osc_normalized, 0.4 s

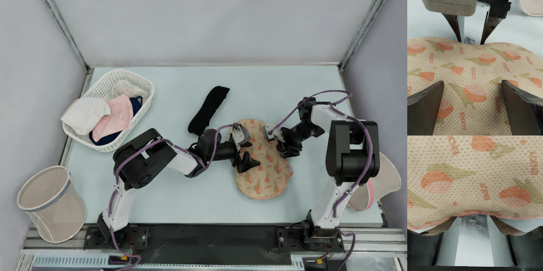R 310 -253 26, -6 54 -84, 100 9 -2, 38. L 282 -142 69, 24 -96 -18, -96 -26 10, 78. Camera -174 1 963, 51 3 -86, 2 -100 -2

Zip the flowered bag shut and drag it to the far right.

[0.000, 0.000, 0.000, 0.000, 0.000, 0.000, 0.14, 0.000, 0.000, 0.000, 0.000, 0.000, 0.000, -0.78]
